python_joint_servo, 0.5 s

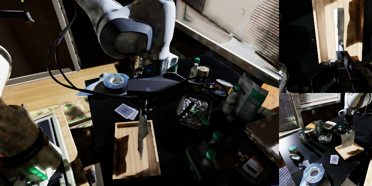R joints -15 -9 3 -155 1 141 -70, 366 -76 207, -10 2 -99, -85 51 9, 9. Camera 161 -406 623, 37 66 -65, 86 -51 -3
arm.servo_j([-0.260, -0.152, 0.058, -2.711, 0.009, 2.462, -1.223])
arm.gripper.move(0.009)

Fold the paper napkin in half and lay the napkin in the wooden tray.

arm.servo_j([-0.268, -0.188, 0.024, -2.737, 0.025, 2.514, -1.350])
arm.gripper.move(0.000)
